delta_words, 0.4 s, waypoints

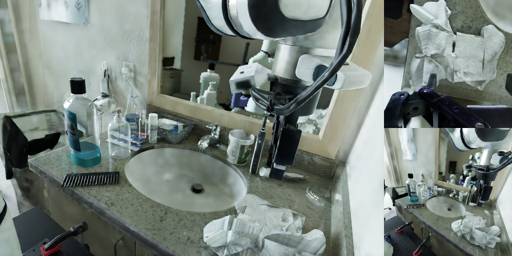R 180 218 369, 1 100 4, 30 -4 95, 87. Camera 427, 4 39 92, 100 -10 0

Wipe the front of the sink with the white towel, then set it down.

R right 3 down 1 near 7 tipnear 2 cw 1 tipleft 1 open 1
